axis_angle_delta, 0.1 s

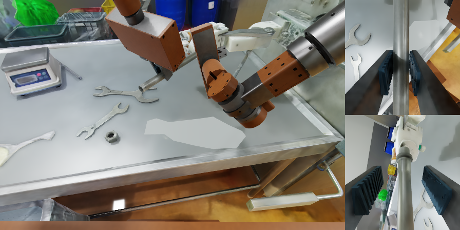R 544 -91 332, 96 -5 -27, -27 -33 -91, 49. L 446 24 324, 31 -27 -91, -66 -76 0, 19. Base. Camera 60 -1 567, 68 0 -73, 0 -100 0

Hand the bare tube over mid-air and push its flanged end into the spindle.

right position: 0.4 0.4 -0.2; rotation: -0.52 -0.19 -0.83 0.1; gripper: 4.8
left position: 0.0 0.0 0.0; rotation: -0.27 0.71 0.65 0.1; gripper: 0.0
base: 0.0 0.0 0.0
